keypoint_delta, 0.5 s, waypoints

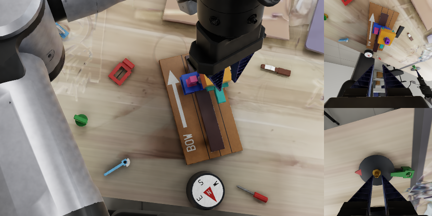R 856 808 -12, -1 100 -1, -94 0 34, 27. L 184 629 153, 19 92 -34, 86 2 51, 29. Camera 847, 12 98 16, 99 -12 0

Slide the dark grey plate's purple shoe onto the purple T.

R500507498476501509527501490 L499500500498500498506500502
